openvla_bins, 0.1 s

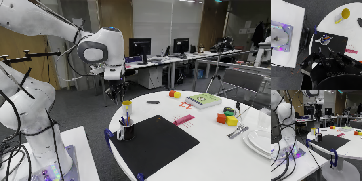R -86 55 695, 1 84 55, 74 -37 56, 30. Camera 578, -3 -93 -36

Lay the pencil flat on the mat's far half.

132 132 136 132 156 146 89
